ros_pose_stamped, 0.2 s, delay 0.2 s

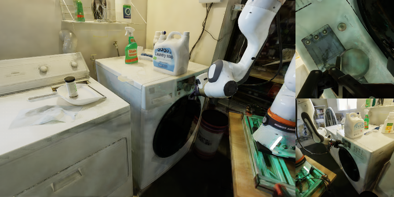R 424 -185 -83, 54 -71 -45, 9 58 -81, 78. Camera 332 720 312, 35 -80 -48, -91 -42 4
pose: {position: {x: 0.4242, y: -0.1848, z: -0.0829}, orientation: {x: -0.092, y: 0.846, z: -0.449, w: 0.272}}
gripper: {position: 0.0778}

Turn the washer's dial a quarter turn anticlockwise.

pose: {position: {x: 0.4252, y: -0.1950, z: -0.0708}, orientation: {x: -0.086, y: 0.844, z: -0.448, w: 0.283}}
gripper: {position: 0.0772}
